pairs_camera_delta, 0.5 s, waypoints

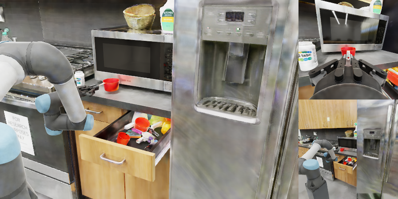R -281 -60 1358, 66 -28 70, 76 23 -61, 14. Camera 496, 0 -93 -37

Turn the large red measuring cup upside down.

position x=+0 y=-10 z=-4 rotation rx=-28.1 ry=+11.9 rz=-30.0 grip=-14
